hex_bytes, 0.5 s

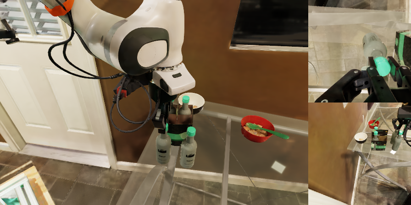R 20 415 415, 0 100 -2, 27 2 96, 26. Camera 585, -1 62 79, 100 1 0

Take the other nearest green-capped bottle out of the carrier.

8047FB84C81280D7FEFFB
